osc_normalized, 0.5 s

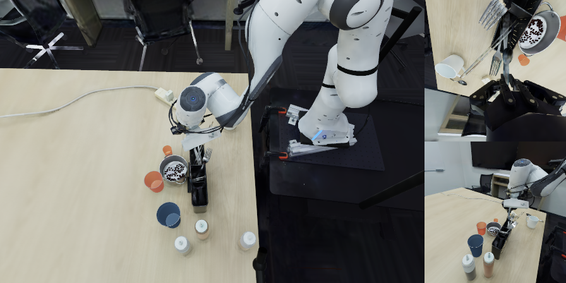R 553 139 163, 18 -28 -94, 84 54 0, 18. Camera 390 642 982, 6 -49 -87, -99 -12 0

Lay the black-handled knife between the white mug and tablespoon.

[0.077, -0.122, 0.150, 0.003, -0.002, 0.002, 1.00]
